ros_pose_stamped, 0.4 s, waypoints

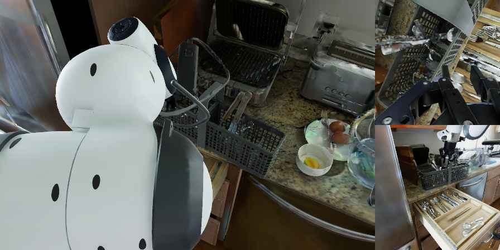R 576 91 209, 37 -20 -91, -92 -17 -34, 32. Camera -51 -112 866, 63 17 -75, 27 -96 0
pose: {position: {x: 0.5757, y: 0.0915, z: 0.2089}, orientation: {x: -0.735, y: 0.642, z: -0.211, w: 0.049}}
gripper: {position: 0.0324}

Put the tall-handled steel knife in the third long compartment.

pose: {position: {x: 0.6289, y: 0.0697, z: 0.2430}, orientation: {x: -0.616, y: 0.776, z: -0.080, w: 0.104}}
gripper: {position: 0.0316}
